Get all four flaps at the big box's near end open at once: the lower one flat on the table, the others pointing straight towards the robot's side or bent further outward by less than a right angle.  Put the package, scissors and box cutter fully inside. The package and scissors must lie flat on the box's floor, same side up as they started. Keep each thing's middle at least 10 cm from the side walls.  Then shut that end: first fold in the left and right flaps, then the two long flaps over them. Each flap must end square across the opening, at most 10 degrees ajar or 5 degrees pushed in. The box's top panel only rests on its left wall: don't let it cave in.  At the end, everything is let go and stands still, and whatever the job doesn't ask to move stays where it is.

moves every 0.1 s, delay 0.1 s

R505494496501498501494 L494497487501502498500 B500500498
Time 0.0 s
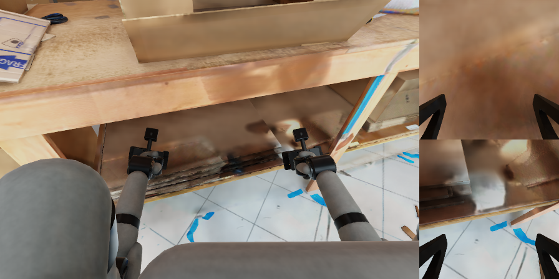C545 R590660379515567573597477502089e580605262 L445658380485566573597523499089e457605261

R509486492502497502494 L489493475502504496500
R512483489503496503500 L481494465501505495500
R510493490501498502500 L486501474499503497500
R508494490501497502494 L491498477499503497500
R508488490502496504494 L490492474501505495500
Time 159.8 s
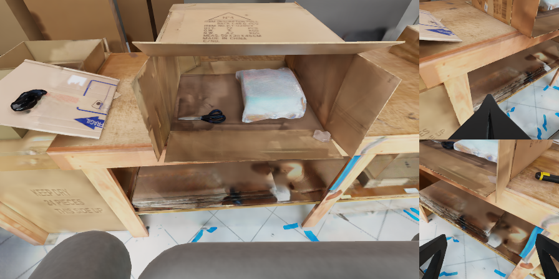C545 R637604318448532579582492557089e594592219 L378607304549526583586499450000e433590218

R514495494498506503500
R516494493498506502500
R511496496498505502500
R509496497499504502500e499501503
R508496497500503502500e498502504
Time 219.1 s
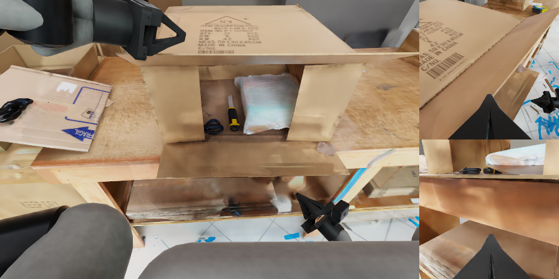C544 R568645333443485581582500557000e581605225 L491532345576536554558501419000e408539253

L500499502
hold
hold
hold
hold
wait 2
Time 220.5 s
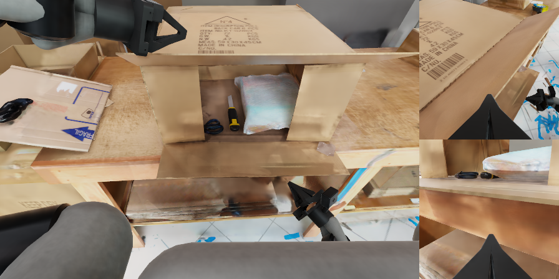C544 R562642343444485582583500556000e580606229 L491531345575537554558501419000e408537254

R490479515499500498500
R494472509497501497500
R495476504498500497500
R500480503496501496500
R502475505495502496500
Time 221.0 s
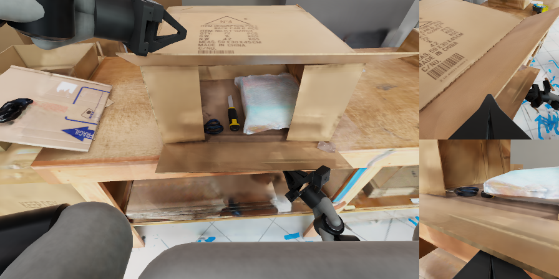C544 R557630350445489583583501555000e583604228 L491531345575537554558501419000e408537254

R501470505497501496500
R502473510496502496500
R502474515495503496500
R502474516496503497500
R502475521495502496500
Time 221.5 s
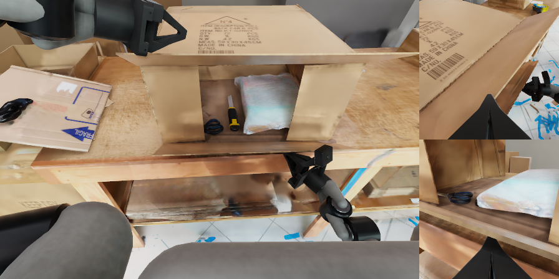C544 R557618354447497585585501553000e587602227 L491531345575537554558501419000e408537254

R503475527494502495500e516494523
R504475526496502496500
R503479526497502496500 L511506507
R501485528495503496500 L522513515
R500489523496502497500 L522514512e507491515
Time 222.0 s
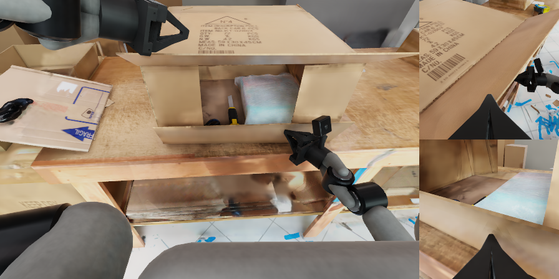C544 R558608366451509587587500549000e593600236 L494532348575537555559501419000e409536255

R500490518498501498500 L522516511e508495517
R502496516497502499500e506495518 L525521516
R501501512496502499500e505495514 L522524513
R502499509 L517523501500500499500
R502500507 L511529496502498498500
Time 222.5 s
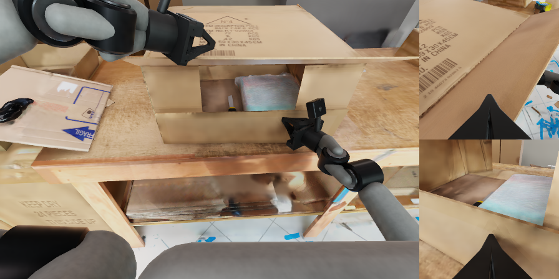C544 R557603375453513587588499547000e595598245 L505539354575536556559501420000e412531263

R501503505 L508528493
R503502499 L503526491500500499500
R504502493 L499526492503498497500
R505501492 L500531489502498497500
R511500483498500499514 L500535494501498497500
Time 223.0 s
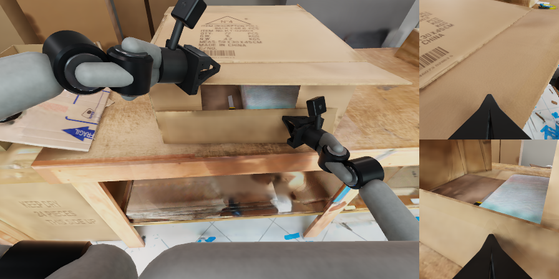C544 R558603374453514587588499547000e596597244 L507555350574533558561500421000e411537262

R516498474498500499506 L499533500503497497500
R515500473e512491473 L500531500502498497500e498506500
R515507472497497500509e512489473 L502533502501499497500e499501506
R522505472498496499514 L503525507504499497500
R521498474501496499508 L500527510503498497500
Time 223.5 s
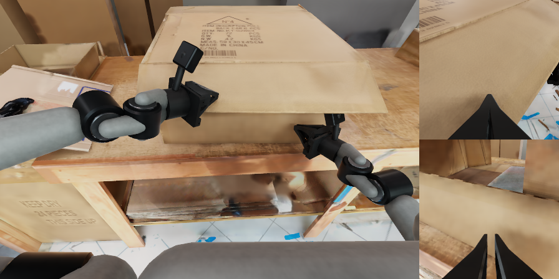C544 R568605362452518586588500548014e600595235 L507567351574527561563501423000e410541262

R500500500500500500500 L500500500500500500500
R500500500500500500500 L500500500500500500500
R504484502504499498500 L502491499503501499500
R508492498 L501497501503500499500
R499500498 L500503500
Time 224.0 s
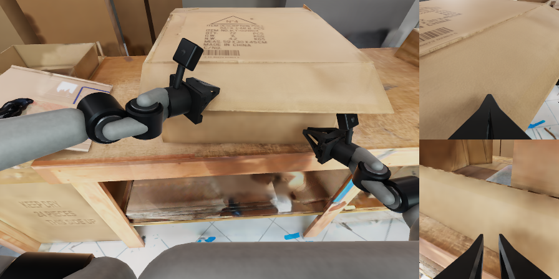C544 R571604360452518586587499549015e601593231 L507564353574522563564503424000e411541263

R499499499 L500503499
R499499499
R499499499 L500502499
hold
hold
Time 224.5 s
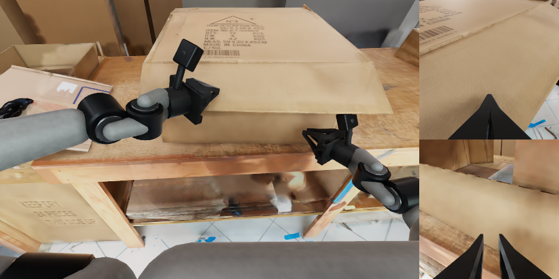C544 R570604360452518586587499549015e601593231 L507565353574522564565504424000e411541263

hold
R500507499500500500540
R501516498500500500540
R505522495500500500540
R509526493499500499539 L500498500
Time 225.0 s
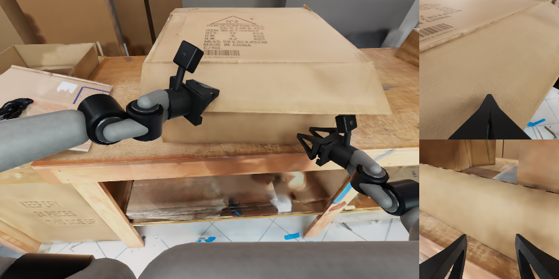C544 R570605360450515586586499550054e601593230 L507566353574523563565503424000e411542263

R517523484498498499514 L500497501
R523518477497496499500 L500497501
R520512484498498499494 L501498500
R518511483498497499488
R522508478498495500488e504491484
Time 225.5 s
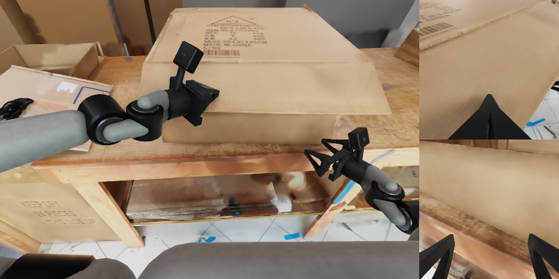C544 R576612351445516582583499556069e600592223 L507566353574523563565503424000e411542263

R525509481497498499494
R523509482497497499500
R527505480498495500500
R528503485
R526503485498498499509e492503493
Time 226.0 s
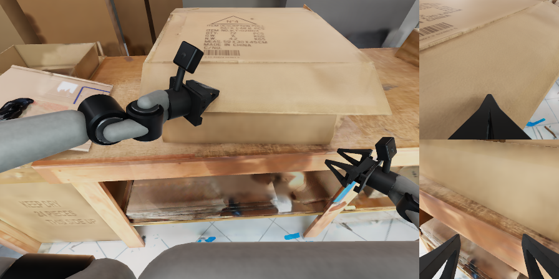C544 R588613343440517578579499561062e601589218 L507566353574523563565503424000e411542263

R528499483498496499509e491505494
R531499488498499499505
R528502488497499500511
R527499487498498500510
R530498487499499499506e494505502
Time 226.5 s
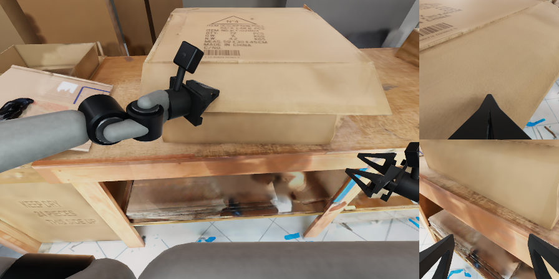C544 R599611336435519574575500566076e599590216 L507566353574523563564503424000e411542263

R516501492e490509503
R515501495499500500511
R516500495498500499511
R518499495499500499506
R513500495e494507505
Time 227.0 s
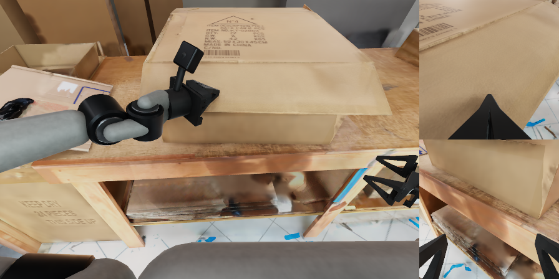C544 R607610332433520571573500569089e597592216 L507566353574523563564503424000e411542263

R512501496e492509506
R512500498499501499500
R512502497
R512502497
R510502497498500499500e496505506
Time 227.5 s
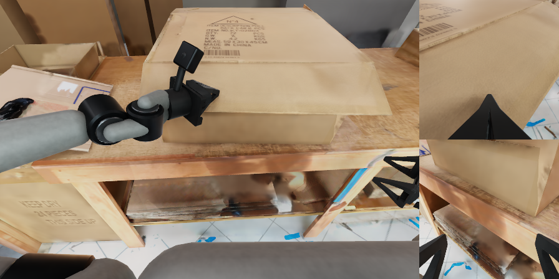C544 R611610330432519571572499570089e596593218 L507566353574523563564503424000e411542263

R507501498e495505506
R506500500
R505503500
R504504500
R505504500
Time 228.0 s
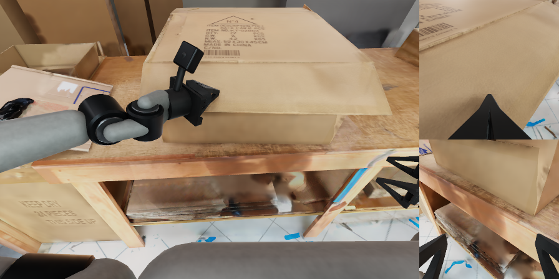C544 R612609329431519570571499570089e595594219 L507566353574523563565503424000e411542263

R503502499
R502501500
hold
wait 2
R506498514503498503500
R511495527506496505500
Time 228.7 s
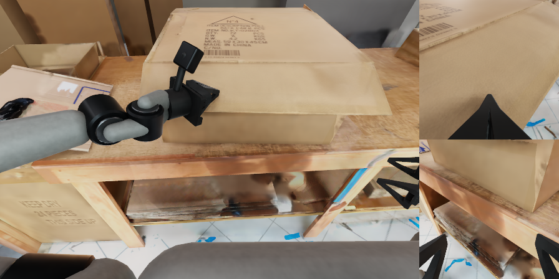C544 R614610330432520570572500570089e595594221 L507566353574523563564503424000e411542263

R509492530507495505500
R508486532508495505500
R509487534508496506500
R506490529506497505500e515489532
R504485530506497504500e515487531
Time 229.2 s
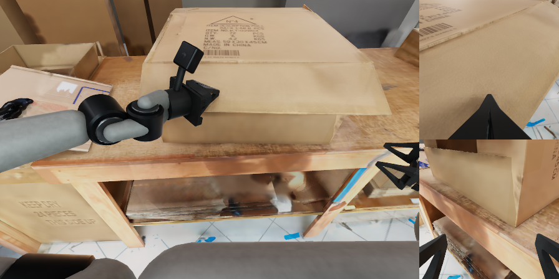C544 R619609344426507567567500574089e601593238 L507566353574523563565503424000e411542263

R504486534506497504500
R502488527505498504500
R499486525505499503500
R497490525504499504500
R496493525503499504500e504488525
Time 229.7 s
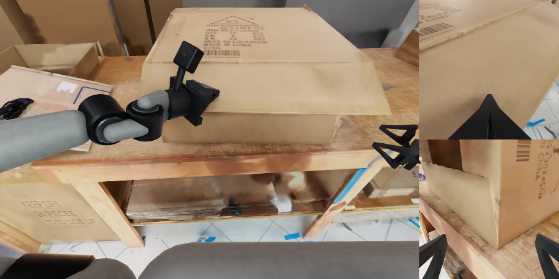C544 R621605359424497565565500576089e605588253 L507566353574523563565503424000e411542263

R497491516503500502500e506489513
R500491512
R502492512502501501500
R499494513
R498495511
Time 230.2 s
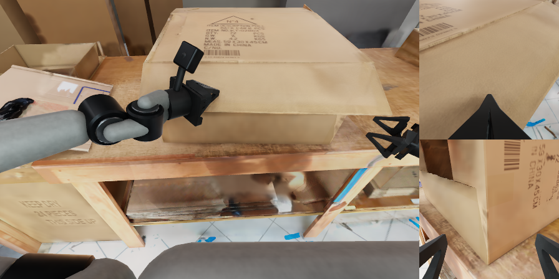C544 R620602365424494565565500576089e606584261 L507566353574523563565503424000e411542263

R497497509502499501500
R497499508
R496498508e502492509
R496497508501500501500e503491507
R499496506
